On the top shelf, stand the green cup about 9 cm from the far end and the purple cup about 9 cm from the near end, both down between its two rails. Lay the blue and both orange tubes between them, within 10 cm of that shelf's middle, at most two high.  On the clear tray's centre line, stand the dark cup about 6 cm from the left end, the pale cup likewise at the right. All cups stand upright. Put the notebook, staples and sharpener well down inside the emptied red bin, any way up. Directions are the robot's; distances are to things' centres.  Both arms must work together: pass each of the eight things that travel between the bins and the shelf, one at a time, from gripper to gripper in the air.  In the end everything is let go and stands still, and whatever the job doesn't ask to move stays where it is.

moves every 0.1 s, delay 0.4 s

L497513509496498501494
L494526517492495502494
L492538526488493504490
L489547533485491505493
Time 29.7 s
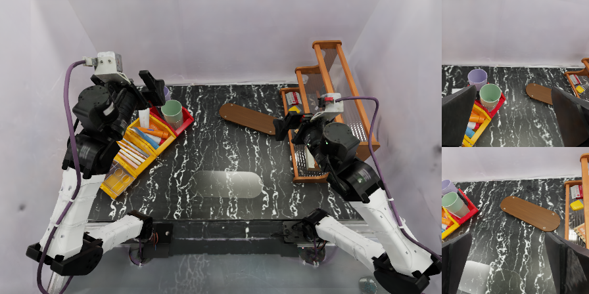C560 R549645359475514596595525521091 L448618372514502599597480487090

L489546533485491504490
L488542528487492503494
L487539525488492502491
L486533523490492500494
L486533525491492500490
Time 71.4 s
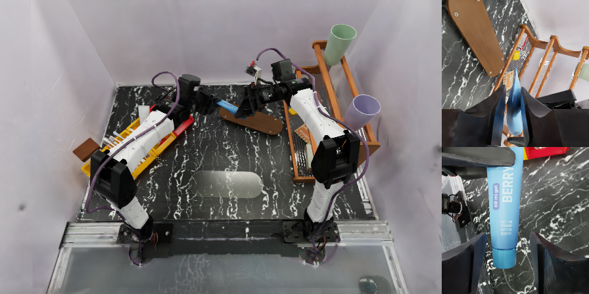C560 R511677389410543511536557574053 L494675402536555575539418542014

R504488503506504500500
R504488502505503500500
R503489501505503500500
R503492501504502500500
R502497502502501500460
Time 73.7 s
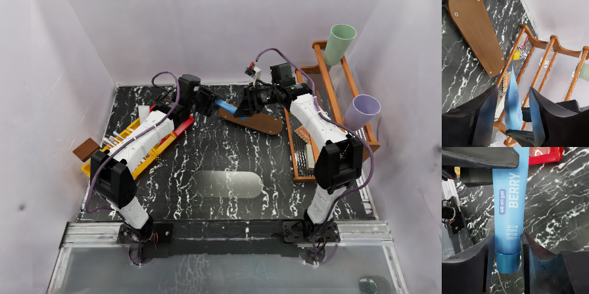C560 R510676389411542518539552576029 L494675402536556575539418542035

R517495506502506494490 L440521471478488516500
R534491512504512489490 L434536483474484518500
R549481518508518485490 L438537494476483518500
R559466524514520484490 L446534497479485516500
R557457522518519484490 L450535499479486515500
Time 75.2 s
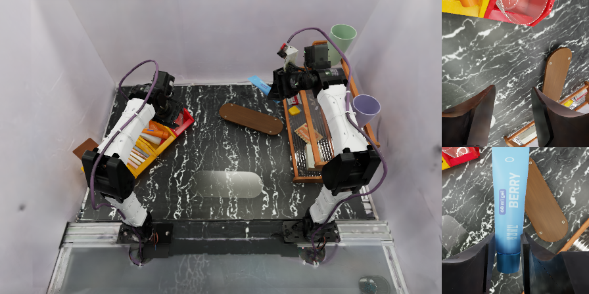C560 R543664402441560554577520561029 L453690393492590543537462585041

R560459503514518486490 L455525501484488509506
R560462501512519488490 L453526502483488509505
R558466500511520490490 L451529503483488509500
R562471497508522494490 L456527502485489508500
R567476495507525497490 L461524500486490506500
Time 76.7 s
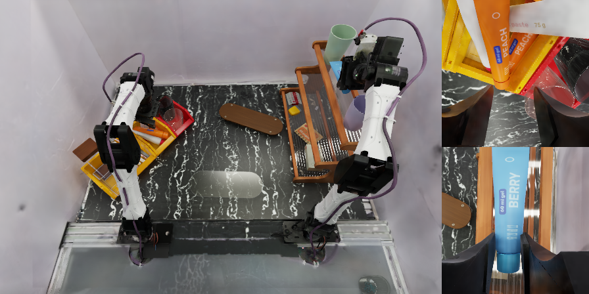C560 R603656404499563578600498503029 L424708403472595512516492598047

R505487499504503498490
R504487499504502498490
R503487499504501498490
R502488500504500498490
R501489501504500499490
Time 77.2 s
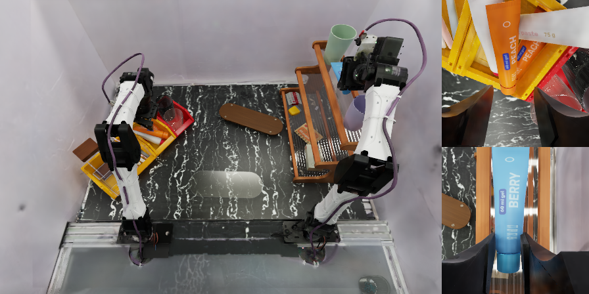C560 R603657404500563577600499500029 L422709401469595507514498599047

R501492502503500499490
R500495502
R500497501
hold
L501498501
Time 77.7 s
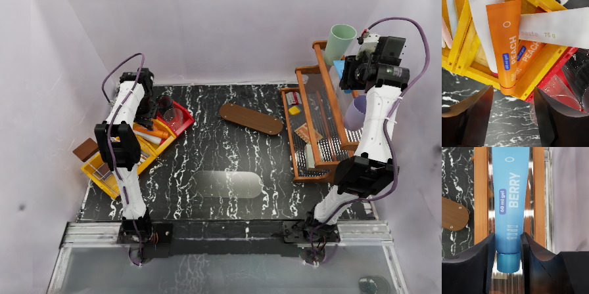C560 R604655404503561579600498499029 L422709401469595507514497599047

L501498501
L501498501
L501497501
L501497501
L501497501
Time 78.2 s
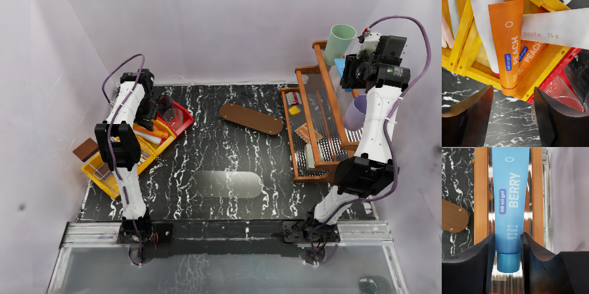C560 R604653404503560580600497499029 L422710400469595506513498599047

L501497501
L501497500
L501497500
L501497500
hold
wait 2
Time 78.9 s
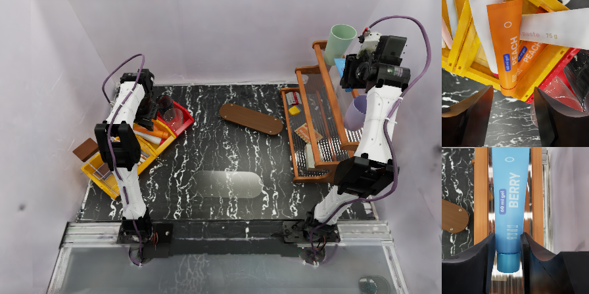C560 R604653404503560580600497499029 L422710400469595507513498599047

hold
R501510502493499501490 L496510499496502498500
R503519504487498502490 L491520498492503496500
R505526509485498502490 L486528499492503496500
R506540513483498503490 L482536500491502496500
R505549510482499504490 L485540498492502497500
R504543508485499504490 L490542496492502498500
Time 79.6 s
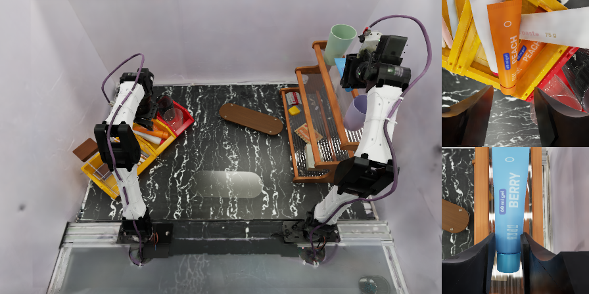C560 R604651404503560580600497498029 L422709400469595507514497599047

R502530503490499502490 L495534496493502499500
R501520500493499501490 L497524499495502499500
R500515499494499501490 L497519501496502499500
R500515499494499501490 L497518499496502499500
R501515499494499501490 L497518498495502499500
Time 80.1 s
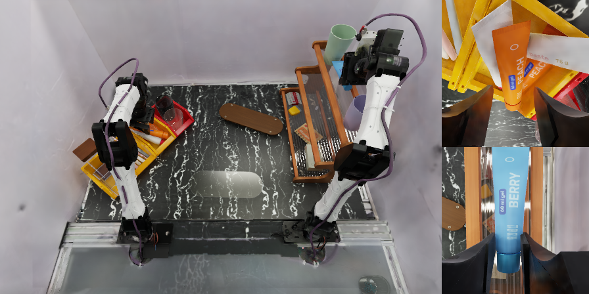C560 R606659409501568573600499499029 L417716399472596502513502599047

R501516499494499501490 L497518497495502499500
R501517499494499501490 L497515497495501499500
R500513500495499501490 L499511498497501500500
R500508499 L500504499
R500503499
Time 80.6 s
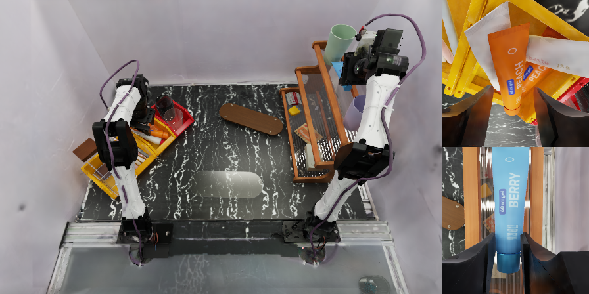C560 R606659409501569573600500499029 L417718400472596502514502599047

hold
R499497500
R499497500
R499497500
R499497500
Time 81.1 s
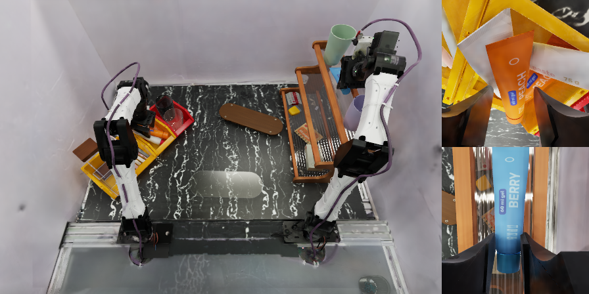C560 R607664409500573568600501500029 L416722399473596499515506599047

R499497500
R499497500
R499497500
R499497500
R499497500
R499497500
R499497500
R499497500
R499497500
R499497500
R499497500501500500514 L499498501500500500460
R500497500501500500511 L499499501500500500460
R500498500501500500510 L500499502501500500464
R500498500 L500498502501500500470
L500498502501500500470
L500499501500500500470
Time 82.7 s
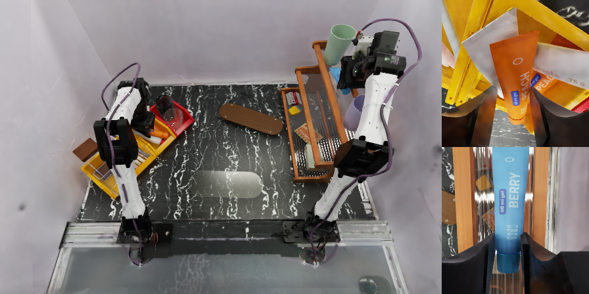C560 R607664409499573569600501500034 L416722398473596497515507599034

R498489493503500498500 L500484502505500500490
R496478488505500497500 L500469503509500500490
R485467483508496495500 L504451503514502500490
R475463481508492494500 L509435503518504499490
R458478489504485494500 L521439501515508496490
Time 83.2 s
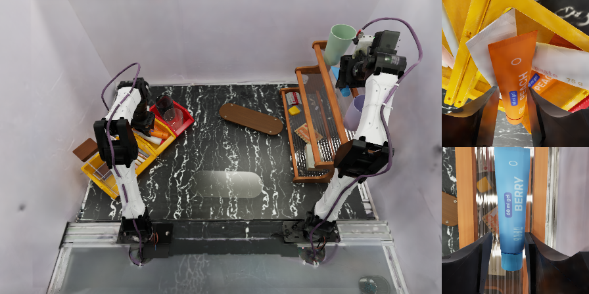C560 R607663409499572570600500501039 L416722399473596498515507599031

R441495499500479494500 L531452499511512494490
R439510505496478496500 L546468500506517492490
R445517504494481498500 L555476500504519490490
R450519501493483500505 L556475501505518489490
R450521500492484501505 L554473502506516489490
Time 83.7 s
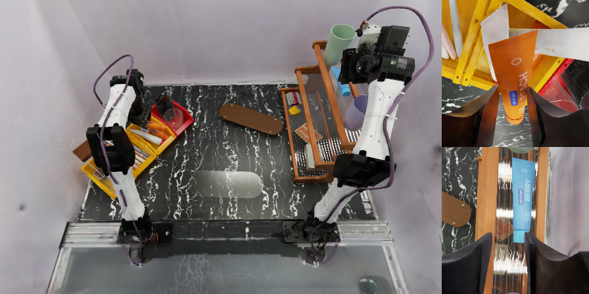C560 R599647404498562579600494507039 L418707400473595514517491598031

R449522498491484503505 L551471502507513489490
R451523498491485503500 L550470502508511489490
R450525498491485504500 L553470502509510488490
R448527498490484505500 L556469503510509486490
R447529498490485505500 L556467505511508486490
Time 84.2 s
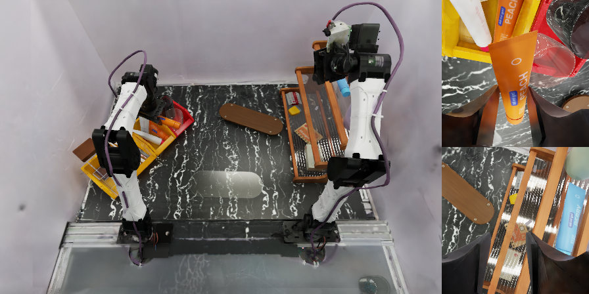C560 R578647405481561577595491531043 L435702401483596521534485593031

R450531499489486505500 L555465508512506485490
R449534500489486505500 L554465509513505485490
R447534501489486506500 L553465510513505484490
R446536502489486506505 L555466510513505483490
R447536502489486506505 L558463510513506482490
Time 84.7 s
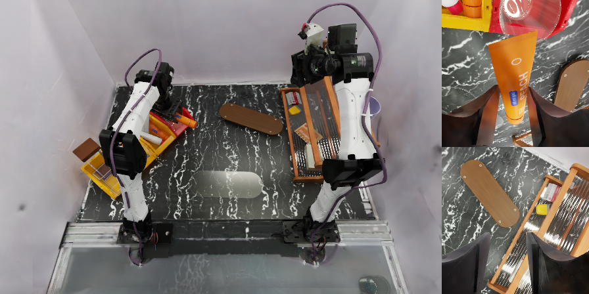C560 R559647403464561570587496549044 L453698401495596527544478587031

R448535503490487506506 L559462510513506482490
R447534502490487505500 L558463510513506482490
R445534501491486505500 L560465510513506482490
R442534501491486506500 L563467510512506481490
R441536499492486506500 L556470509511506483490
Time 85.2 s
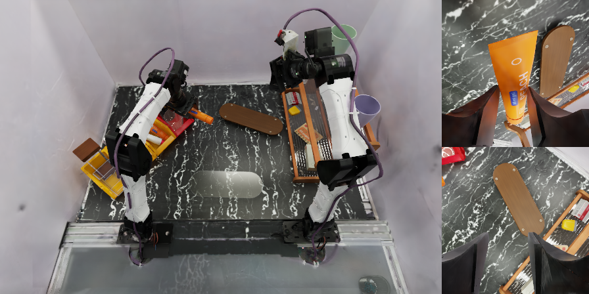C560 R541651400448561560577503564049 L471692402508593536547465581031

R441536499492486505500 L549474509509506485490
R450536499492488503500 L532484509506504489490
R458534500492490502500 L521489509504503492490
R474532502492494500500 L513491508503501493490
R485528503492497499500 L511491508503501494490
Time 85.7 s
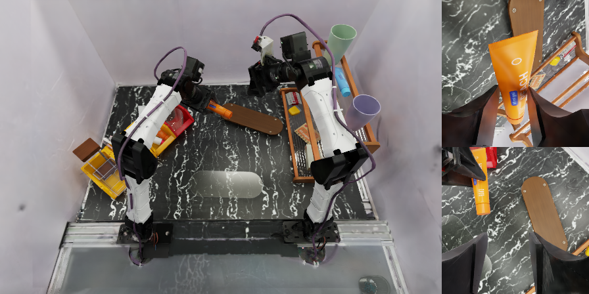C560 R524654398436558550566509575051 L488685403522587544547450573031

R491527503492499499500 L511490507503501494490
R492527504492499499500 L511491507503502494490
R492526503492499499500 L510491506503502494490
R493527503492499498500 L508494505502501496490
R494526503493499498500 L505496502
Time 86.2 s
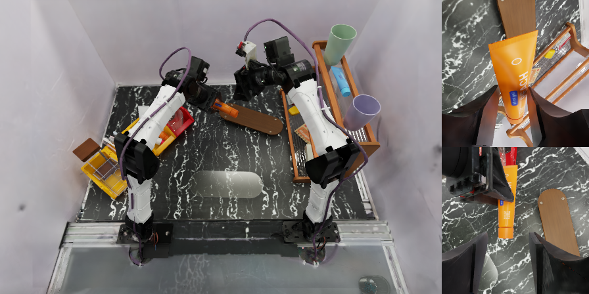C560 R511657397428556541556512582051 L494683403527584546546446571031

R495520501494500498500 L502498501
R497510499497500499500
R499498498
R501495499
R502495499
